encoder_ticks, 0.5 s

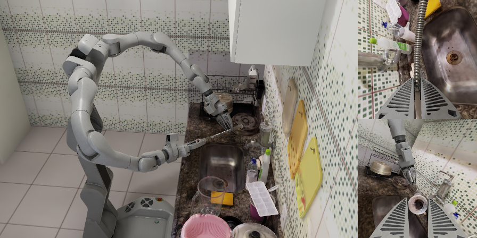R joints -26 -70 -91 -101 28 28 -11, 560 -69 269, 67 72 -18, 70 -54 46, 47. L joints -21 43 125 -77 -23 4 -15, 729 157 208, 56 -34 -75, -75 18 -64, 14. Camera 614 -1548 1431, -9 82 -56, 99 11 0
1748,1250,1011,896,2366,2363,1922,47,1808,2535,3472,1168,1792,2089,1880,14

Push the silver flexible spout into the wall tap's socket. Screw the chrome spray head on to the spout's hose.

1747,1252,1009,900,2401,2376,1942,3,1808,2535,3472,1168,1792,2089,1880,0
